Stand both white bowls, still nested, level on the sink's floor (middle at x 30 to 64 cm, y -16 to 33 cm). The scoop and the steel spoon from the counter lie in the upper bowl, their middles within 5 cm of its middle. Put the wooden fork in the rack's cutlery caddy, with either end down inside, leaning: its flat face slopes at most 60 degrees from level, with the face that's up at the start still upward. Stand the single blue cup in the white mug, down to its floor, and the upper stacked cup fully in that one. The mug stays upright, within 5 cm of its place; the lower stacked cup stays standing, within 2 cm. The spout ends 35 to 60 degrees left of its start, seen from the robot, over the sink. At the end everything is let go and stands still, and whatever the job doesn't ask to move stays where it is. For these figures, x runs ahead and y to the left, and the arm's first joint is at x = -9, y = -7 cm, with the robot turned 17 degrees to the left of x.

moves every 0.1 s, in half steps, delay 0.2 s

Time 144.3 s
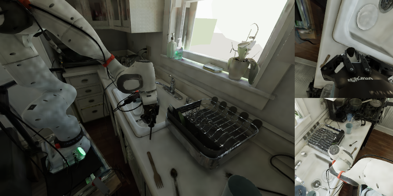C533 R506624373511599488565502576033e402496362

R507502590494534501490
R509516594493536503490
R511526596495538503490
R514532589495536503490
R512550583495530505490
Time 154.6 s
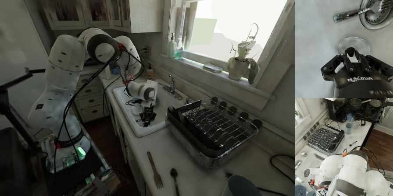C533 R498673416487595472591522536033e452520379

R515526506
R515520506
R515516506
R517512506
R517512506
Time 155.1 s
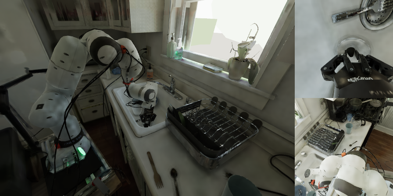C533 R498676416487595472591523536033e453522380

R513512506
R508510503
R504506501
hold
R498496498
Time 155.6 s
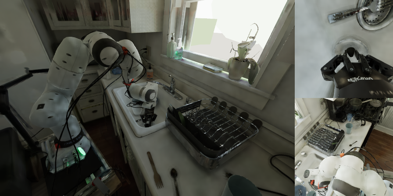C533 R501677417489595471591521535033e454524382

R499496496
R497496495
R497496495
R496496497
R496496497
R498496498
R498496500
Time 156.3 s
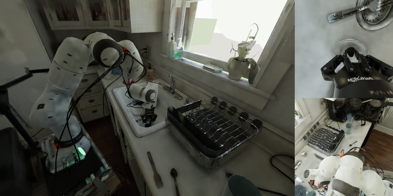C533 R501677417489595471591522535033e454524382

hold
hold
hold
hold
hold
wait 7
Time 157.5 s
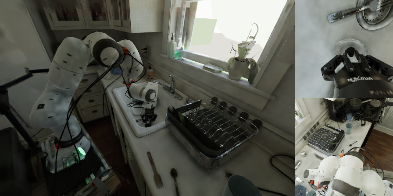C533 R500677417489595471591522535033e454524382

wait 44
R500500500500500500514
R500500500500500500509
R500500500500500500509
R500500500500500500509
R502472500
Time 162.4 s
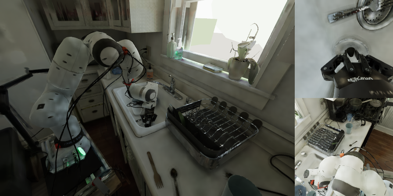C533 R500677417489595471591522535040e454523382

R504442503
R507406491505502495500
R506376475507504491500
R502358456510506487500
R500350445512506486500
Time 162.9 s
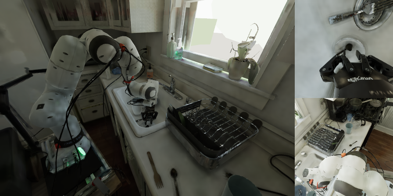C533 R503668418490596475592518534042e448518379

R496350441515506482500
R496354441515506480500
R490366428515506482500
R488376415517508482500
R485404407514508488500
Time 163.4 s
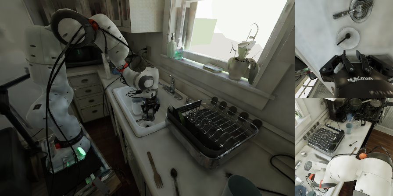C533 R505642409498599485595506531042e429503370

R484426403509510491500
R483446407507510495500
R484462411506510499500
R486468411506508501500
R486472411506508501500
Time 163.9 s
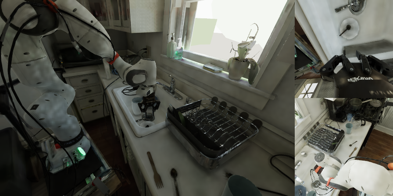C533 R503628392502600492597500525042e409497364

R489474409506510501500
R491474408506510503500
R495476410506510503500
R501480411504508503500
R507484410503508505500
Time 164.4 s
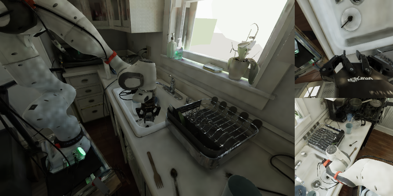C533 R502625374503600496598498519042e402495361

R510488413501506504500
R518492414501506504500
R527496413501506504500
R536498416501506504500
R545502413501506504500
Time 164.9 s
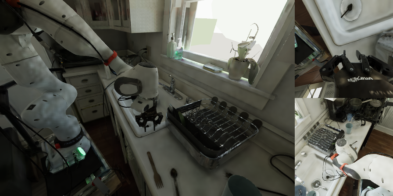C533 R504624357503600498599497514042e402495358

R553506413501504506500
R555510413501504506500
R557514411501506506500
R559514409501506506500
R559514411501506506500
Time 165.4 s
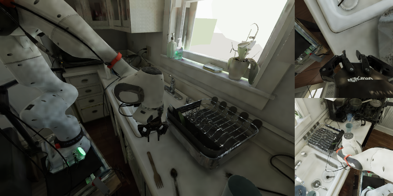C533 R509624340503600499599497511042e407496356

R559514409501506506500
R559516409501506506500
R557516409501504506500
R556516407501504508500
R556516407501504508500
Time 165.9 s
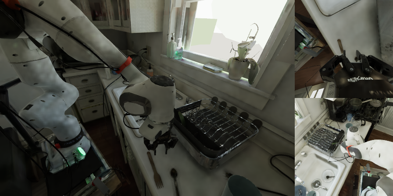C533 R516625324504600499600496507042e416498352

R553516413501506508500
R544514435501504508500
R540514445501504508500
R535512454501502508500
R533510456503502508500
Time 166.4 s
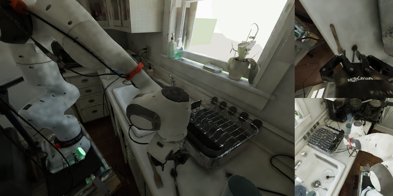C533 R522627310504600499600496503042e425501349

R530508460503502508500
R525508463501502508500
R525508469501500506500
R522510473501500506500
R520510475501500506500
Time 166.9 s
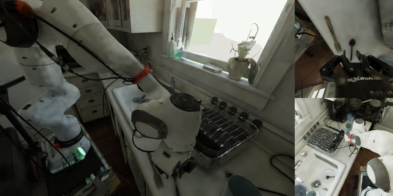C533 R526627304504600499600497502042e429503347

R520508475501502508500
R520508477501502508500
R517508482501500508500
R514508488501500506500
R511508492501500506500
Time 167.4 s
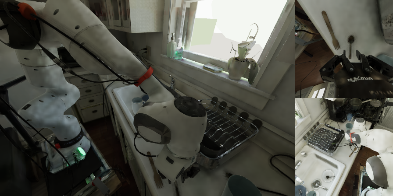C533 R527627300503600499600497501042e431504346

R511506493501500506500
R511506493501500506500
R511506493501500506500
R511506493501500506500
R509504495
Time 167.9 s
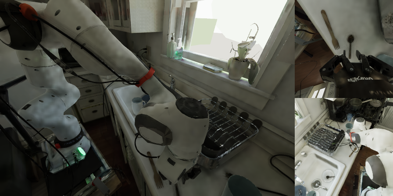C533 R528628300502600500600498501042e432504346

R507502497
hold
hold
R497498504
R495498503
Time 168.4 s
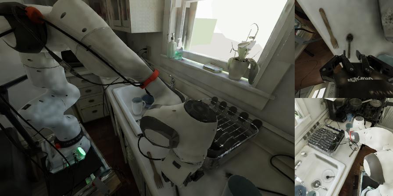C533 R529629299500600500600500501042e435506345

R495498503
R495498503
R495498503
R495498503
R495498503
R495498503
R495498503
R495498503
R495498503
R496498501
R496498501
hold
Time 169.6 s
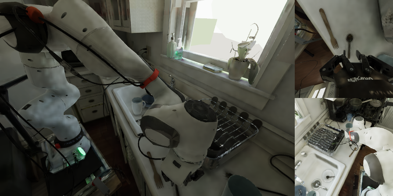C533 R529629299500600500600500501042e435506345

hold
hold
hold
hold
hold
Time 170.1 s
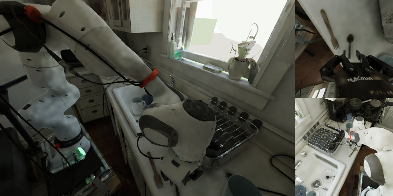C533 R528628300500600500600500501042e434505346

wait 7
R502516500500500500485
R502528502500498500485
R502538502500498500487
R504542503
R506540503
R508536501
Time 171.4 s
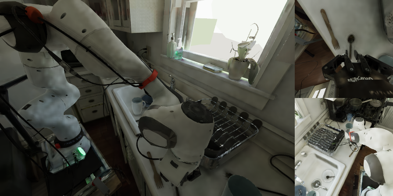C533 R527631300500600500600500501026e435506345

R508532501
R508528499
R508526499
R510526499
R510522499
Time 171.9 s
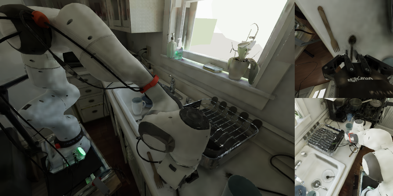C533 R527635300500600500600500501026e437507345

R510518501
R510512501
R510510501
R508510501
R508510499
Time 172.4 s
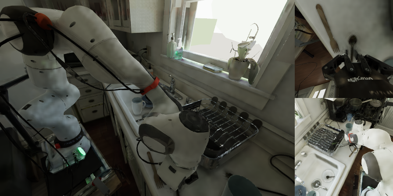C533 R527637300500600500600500501026e438507345

R508508499
R506508499
R506504499
R504500499
R504498499
R505498497
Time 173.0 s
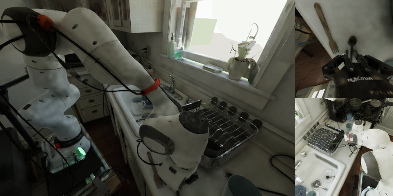C533 R528638301500600500600500502026e439508345

R503498496
hold
hold
hold
hold
hold
